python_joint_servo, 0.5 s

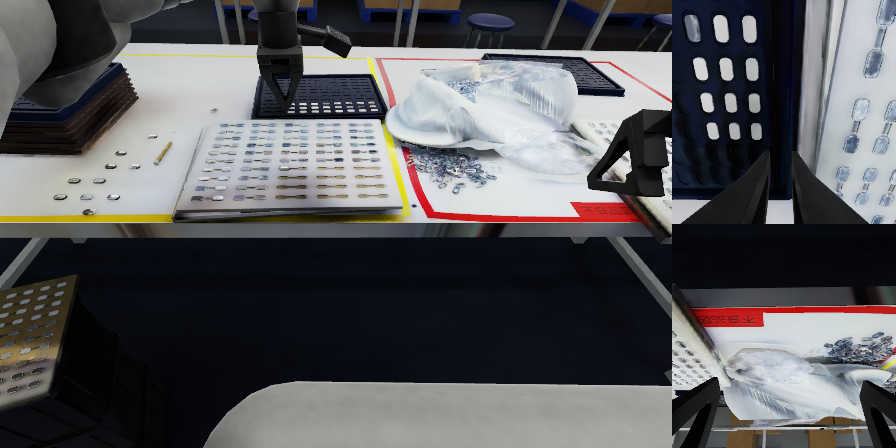R joints 59 91 126 -126 34 -66 -99, 321 -246 107, 56 3 -83, -1 100 3, 89. L joints -86 22 -64 -58 -1 33 -90, 615 143 42, -1 -1 -100, -99 -10 1, 14. Torso joints 321. Base. Camera 62 59 302, 70 -1 -71, 0 -100 2
right.servo_j([1.031, 1.597, 2.202, -2.201, 0.590, -1.152, -1.733])
right.gripper.move(0.089)
left.servo_j([-1.508, 0.378, -1.118, -1.020, -0.011, 0.583, -1.564])
left.gripper.move(0.014)
torso.move(0.321)
base.move(0.000, 0.000, 0.000)

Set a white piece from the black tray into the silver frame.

left.servo_j([-1.520, 0.323, -1.156, -0.919, 0.030, 0.536, -1.534])
left.gripper.move(0.013)
